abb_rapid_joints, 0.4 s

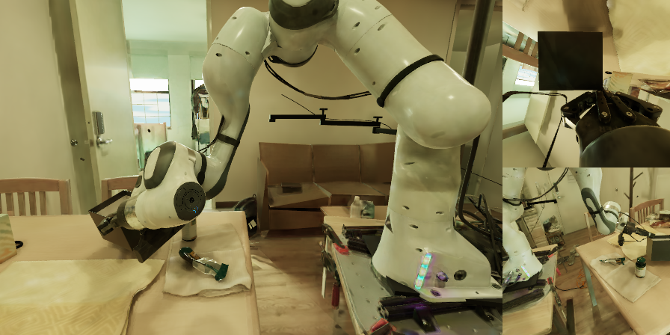R joints -19 42 25 -114 -143 125 134, 734 -21 136, 85 -40 -35, 32 91 -26, 2. Camera 270 507 415, 15 -96 -22, -99 -16 1
MoveAbsJ [-19.0,42.3,25.3,-113.6,-143.2,125.3,133.9], vmax, fine, tool0;
g_MoveTo 2.4;

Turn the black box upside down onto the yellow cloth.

MoveAbsJ [-6.8,41.0,19.2,-114.2,-130.0,117.1,87.8], vmax, fine, tool0;
g_MoveTo 0.0;
